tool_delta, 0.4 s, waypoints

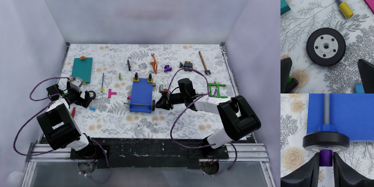R 90 871 436, -91 41 7, 9 2 100, 17. L -329 878 504, 44 50 75, 86 0 -51, 88. Camera 937, -1 86 50, 100 1 0

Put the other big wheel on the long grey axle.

R500500500500500500483 L488499534501500500501
